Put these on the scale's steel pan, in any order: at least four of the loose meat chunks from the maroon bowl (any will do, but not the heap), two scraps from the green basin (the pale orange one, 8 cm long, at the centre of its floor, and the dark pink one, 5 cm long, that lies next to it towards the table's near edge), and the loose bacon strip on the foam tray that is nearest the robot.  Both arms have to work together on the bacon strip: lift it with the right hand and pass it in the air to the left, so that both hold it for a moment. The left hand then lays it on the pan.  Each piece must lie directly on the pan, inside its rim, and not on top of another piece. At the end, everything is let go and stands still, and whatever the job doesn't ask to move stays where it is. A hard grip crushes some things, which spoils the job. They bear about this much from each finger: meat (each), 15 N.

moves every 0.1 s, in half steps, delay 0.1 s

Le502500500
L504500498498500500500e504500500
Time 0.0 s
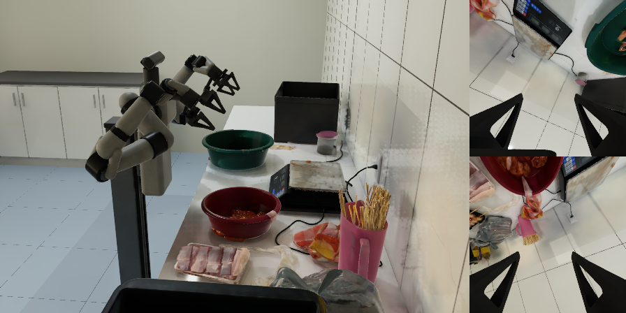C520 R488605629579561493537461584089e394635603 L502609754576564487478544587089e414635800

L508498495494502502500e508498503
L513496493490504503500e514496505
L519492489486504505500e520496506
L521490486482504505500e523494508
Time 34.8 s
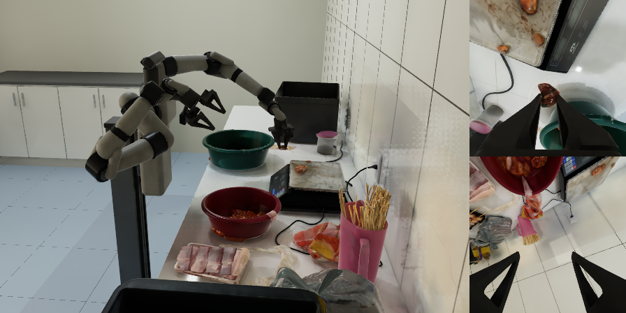C520 R488605629579561493537461584089e394635603 L556673751513599503403514479026e475580769

L531512460500514500500
L541516457500516500500
L550516448498518500500
L528514454498514502500
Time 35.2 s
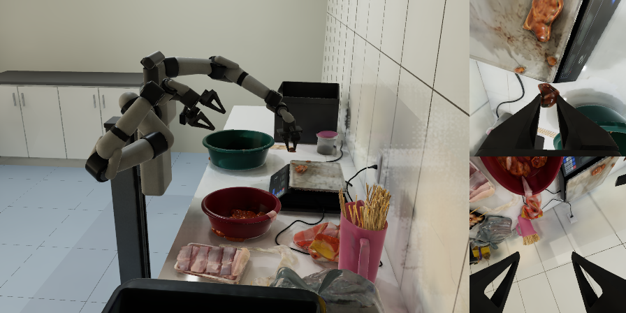C520 R488605629579561493537461584089e394635603 L564673744514599503402515489026e481584762

L521520466500516502500
L524520472500518500500
L526520476498516500500
L516520471498514502500
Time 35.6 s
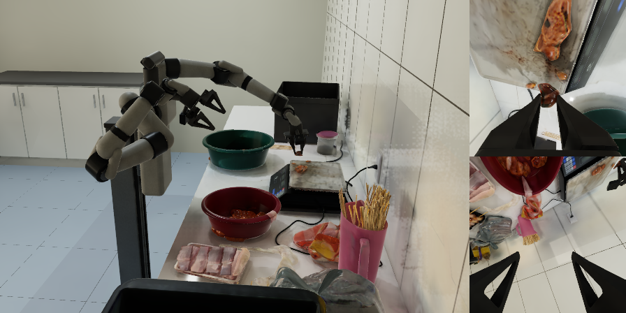C520 R488605629579561493537461584089e394635603 L571675738515599502401515500026e485588757

L512518477500512500500
L510516481498508500500
L505516486498506502500
L503518490500506502500
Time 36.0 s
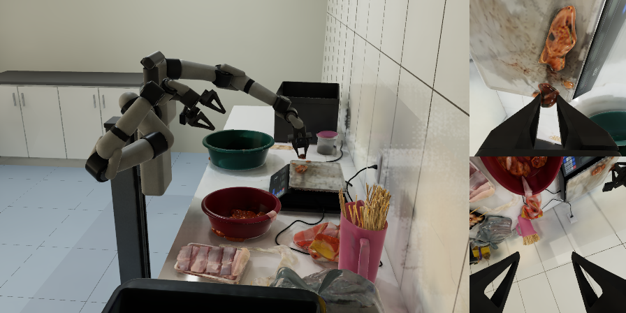C520 R488605629579561493537461584089e394635603 L574677735516599501401516507026e487591753

L501522492498506502500
L501522490498508500500
L501520492498506500500
L501514492498504500511
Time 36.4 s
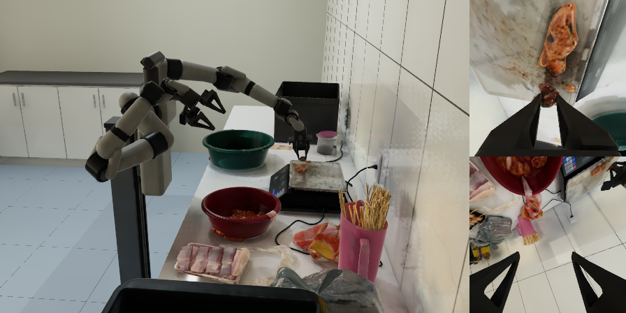C520 R488605629579561493537461584089e394635603 L574680734515599501402515510026e487593752

L500508494498502500511
L500506494498502500507
L502504494
L500504494
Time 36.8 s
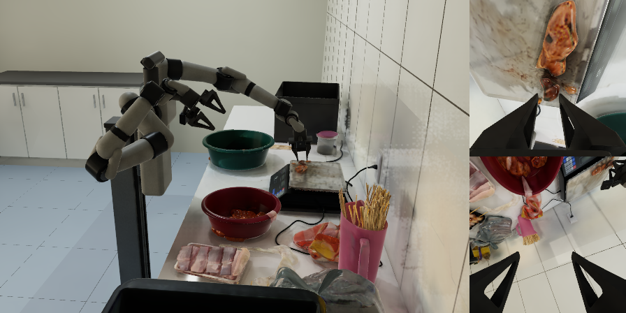C520 R488605629579561493537461584089e394635603 L574681734515599501402515511035e488593752

L500506494
L498506496
L498504496
hold
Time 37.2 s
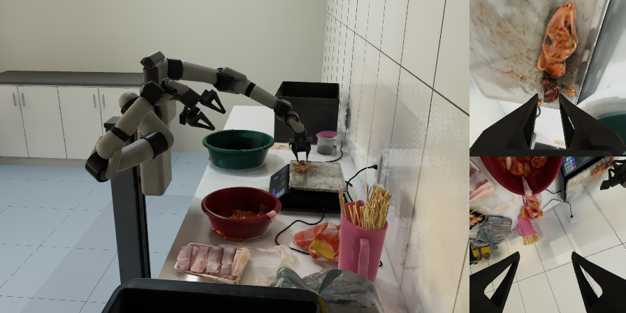C520 R488605629579561493537461584089e394635603 L574681734515599500402515512035e488594752

hold
L500476500
L498450500
L490442497492500501500
L484444503484500503500
